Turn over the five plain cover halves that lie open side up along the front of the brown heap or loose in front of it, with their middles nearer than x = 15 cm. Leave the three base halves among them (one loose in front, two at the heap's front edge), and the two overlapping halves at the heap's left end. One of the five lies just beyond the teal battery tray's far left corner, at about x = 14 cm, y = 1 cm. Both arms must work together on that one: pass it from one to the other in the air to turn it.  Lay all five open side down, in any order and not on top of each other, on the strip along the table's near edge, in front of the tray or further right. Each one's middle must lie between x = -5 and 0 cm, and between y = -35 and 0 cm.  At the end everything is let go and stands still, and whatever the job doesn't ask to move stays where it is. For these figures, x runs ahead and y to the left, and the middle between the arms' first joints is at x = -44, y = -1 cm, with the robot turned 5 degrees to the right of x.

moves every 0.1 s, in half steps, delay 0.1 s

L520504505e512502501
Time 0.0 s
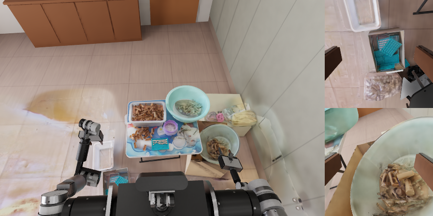C555 R622824386495536593595529494074e632805232 L386824391500600498600500505074e384801327

L575512518504498504500e548506507
L642516533511494509500e593508511
L698508540517494509500e625504511
L734484540526496507500e645494510
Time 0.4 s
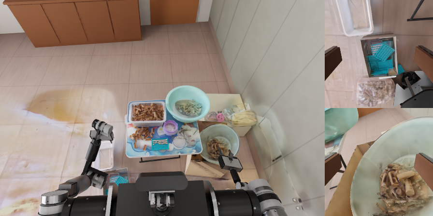C555 R622824386495536593595529494074e632805232 L420825398494599509599506510074e403801328

L748456533534496502500e648484504
L731434522536496498500e638476501
L687430510532498494500e610474496
L614450504520500495500e566482497
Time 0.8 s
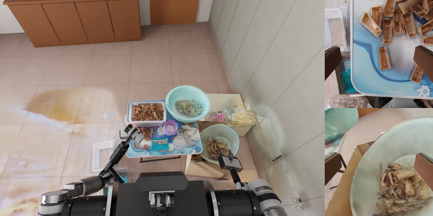C555 R622824386495536593595529494074e632805232 L461814402494595531599502514074e424799329

L542480500508500498500e524492499
L506496500
hold
hold
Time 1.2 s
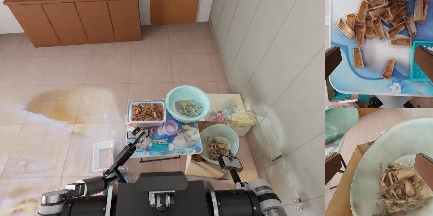C555 R622824386495536593595529494074e632805233 L466812402495594534599500514075e430797328

hold
R494502502e500502502
R474506507500494504500e499506510
R447510517498488508500e495514522
R421514524499484510500e492520534
R397514529499478510500e492524544
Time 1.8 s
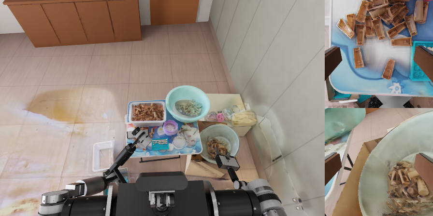C555 R608827390483536592594535503074e631808238 L466812402495594534599500514075e430797328

R373512531499472512500e491528555
R351506532501466514500e487530565
R335502529501460516500e486532575
R323492521503456516500e486532583
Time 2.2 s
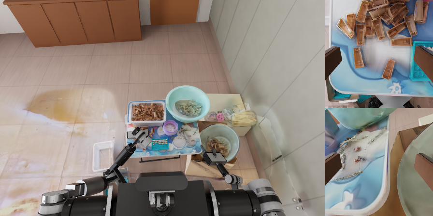C555 R580828395459534585587543524074e629814250 L466812402495594534599500514075e430797328

R312484514507454514500e487528591
R308476504509450512500e485526599
R311470492511448511500e486522605
R319466484513448511500e486516609
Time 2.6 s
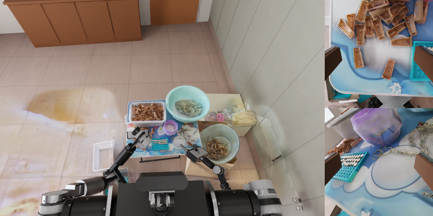C555 R534823395425523562564548560074e626819273 L466812402495594534599500514075e430797328

R330466473514446507500e486510615
R346466466518446505500e486502617
R364468465520450505500e488494617
R384474466520454505500e488488617
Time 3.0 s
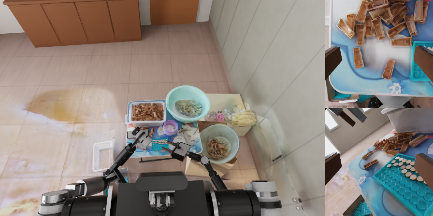C555 R505817388407514534536542583074e623819294 L466812402495594534599500514075e430797328

R404480469520456503500e490480615
R423484478522460501500e490474613
R439488489522466501500e490468607
R456494500522470501500e491462603
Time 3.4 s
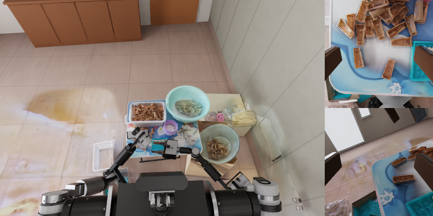C555 R487814383400508503506526597074e621813320 L466812402495594534599500514075e430797328

R471496512522474501500e493458597
R481496521520478499500e493456587
R490494529518484499500e494456578
R496492534518488499500e496458568
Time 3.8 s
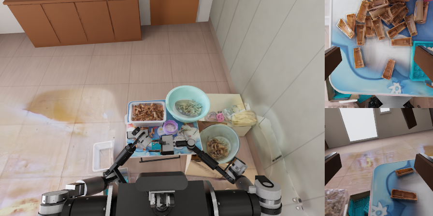C555 R483813386401509491492513599074e620806336 L466812402495594534599500514075e430797328

R500494536516490499500e495460558
R502492536514492499500e495464550
R504494532512494499500e498470538
R503494524508498500500e499478526
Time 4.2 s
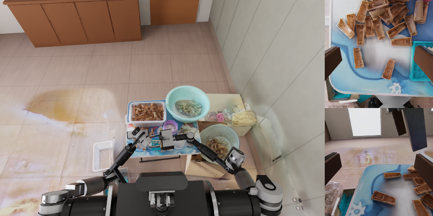C555 R484812394402510486486502599074e619799347 L466812402495594534599500514075e430797328

R503496514506498500500e501488514
R502498504e500496506
hold
hold
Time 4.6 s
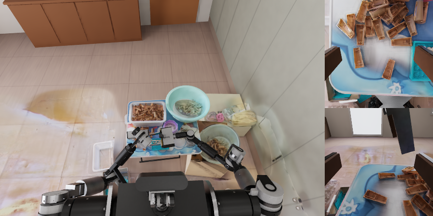C555 R484812395402511485485500599074e619797349 L466812402495594534599500514075e430797328

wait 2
L492514500492496500500e500498502
L470550500476490499500e498494506
L452582493460484494500e494494508
L449594479451480489500e495492510
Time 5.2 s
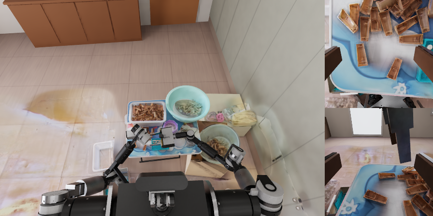C555 R484812395402511485485500599074e619797349 L460822402495599516598501521074e429796329

L462582470453482486500e494492508
L479550477469488490500e498494508
L492518492488496497500e500498502
hold
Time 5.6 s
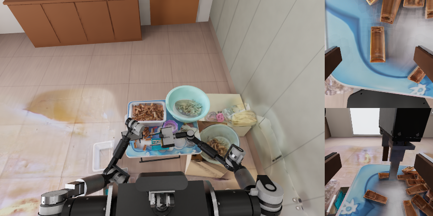C555 R484812395402511485485500599074e619797349 L455834397501600493596501530074e429795330

hold
hold
hold
L502502498500500500460
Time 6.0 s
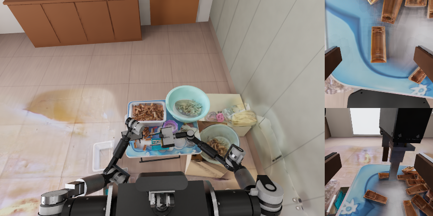C555 R484812395402511485485500599074e619797349 L455834397501600493596501529064e428795331

L502504498500500500460
L500506500500500500475e466504510
L500506500500500500489e455504514
L496506500502500500495
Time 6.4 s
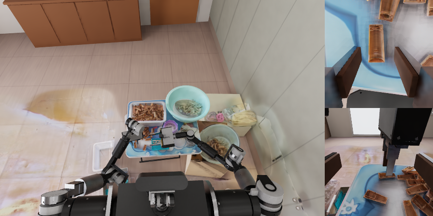C555 R484812395402511485485500599074e619797349 L455835397502600493596501529031e425796332

L498506500
L500512500e467500512
L500518500e457500514
L496520498
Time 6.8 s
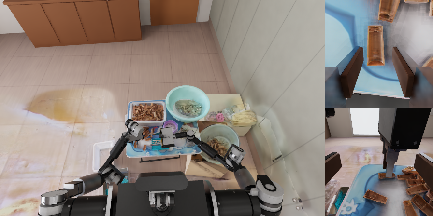C555 R484812395402511485485500599074e619797349 L455837397502600493596500529029e419796333

L498518498
L500516498e474498509
L500512498e467496514
L496506500500500502485
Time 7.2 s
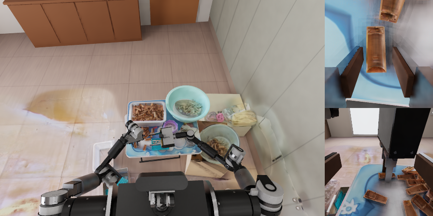C555 R484812395402511485485500599074e619797349 L455841397502600493596500529029e415797334

L498502502500500500485
L500500502500500500494
hold
hold
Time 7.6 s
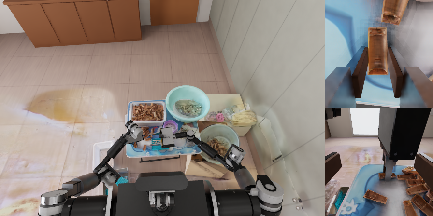C555 R484812395402511485485500599074e619797349 L455840397502600493596500529018e413797335

hold
L502488500500500500506
L504478500
L508474500503500486500
L512474499506500470500e455516488
L514478499508502466500e445520483
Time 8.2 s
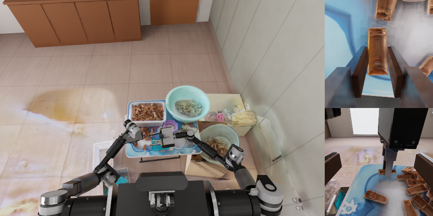C555 R484812395402511485485500599074e619797349 L457835397517599497595485528018e410798332

L512478499510502465500
L516480499508500466500
L516480497508500466500
L518480497508502466500e468524466
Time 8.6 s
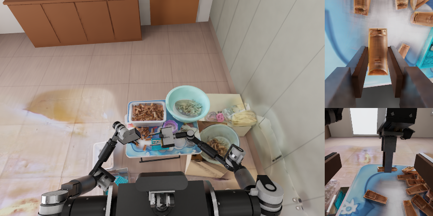C555 R484812395402511485485500599074e619797349 L461831397539592503589462526018e403803327

L518482497508502466500e468522466
L516482499508500466500
L518482497508500466500
L520482497508502466500
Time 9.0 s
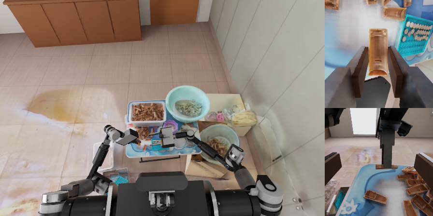C555 R484812395402511485485500599074e619797349 L466826397565576508573435521018e399808318

L520482497508502464500
L520482499508500464500
L520484497508500466500
L522484497508502466500e494514464
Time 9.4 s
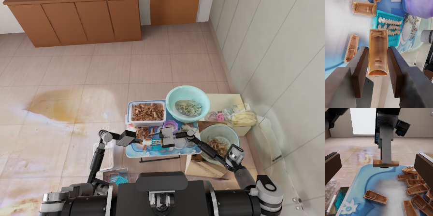C555 R484812395402511485485500599074e619797349 L470821396583555512553416515018e399812310

L522484497508502466500e492512468
L518484497508500466500
L520484497508500466500
L522484497508502466500
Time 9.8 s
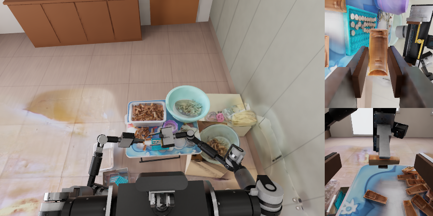C555 R484812395402511485485500599074e619797349 L475818396594530514529405508018e401814304

L520482499508502464500
L520482499508500464500
L520482499508500466500e505502490
L520480499508502466500e502500498
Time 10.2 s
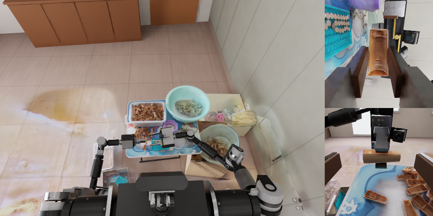C555 R484812395402511485485500599074e619797349 L479814396599505515505400502018e404815301

L520482497508502466500
L512490499503500480500
hold
hold
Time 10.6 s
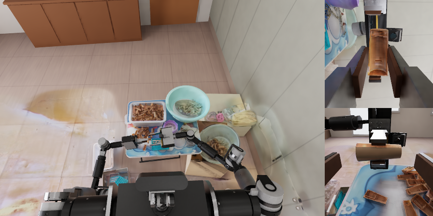C555 R484812395402511485485500599074e619797350 L482812396599490514490400498018e406815301

hold
R492502500502498500490
R484502501506496502490
R482500499506494502495
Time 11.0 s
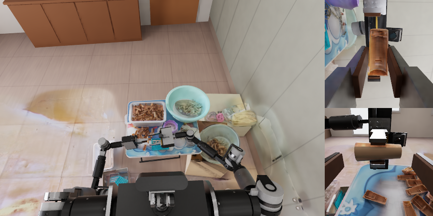C555 R482812395402511483483497598066e616797349 L482812396599490514490401499018e405815301

R482500499506494500500e457506490 Le476502501
R488500499504496500474e467510486 Le476502501
R496498500500500502474
R500500500500500500489
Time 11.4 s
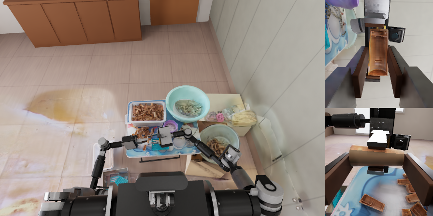C555 R480812395402511481480495598047e611797349 L481812396599490514490400499018e403815301

R500500500500500500493
R500500500500500500493
R500500500500500500494
R500500500500500500504 L500500500500500500514
